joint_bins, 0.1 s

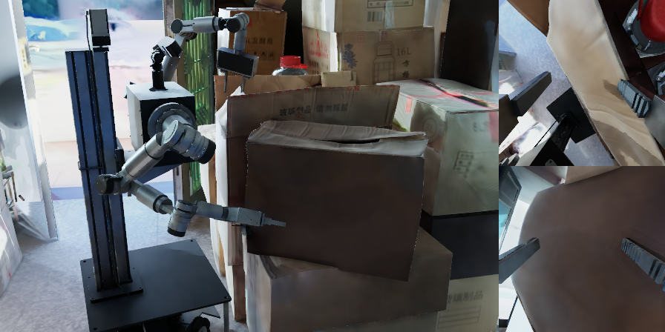R joints 55 -128 -31 -133 83 67 72, 251 -406 696, 93 0 -37, -14 93 -35, 92. L joints -65 95 39 -65 -153 109 -94, 356 223 993, -2 29 -96, 74 -64 -21, 68. Camera -349 -1654 1395, 36 87 -34, 92 -38 0

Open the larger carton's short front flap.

128 128 128 128 128 128 128 255 118 110 117 104 130 123 111 184
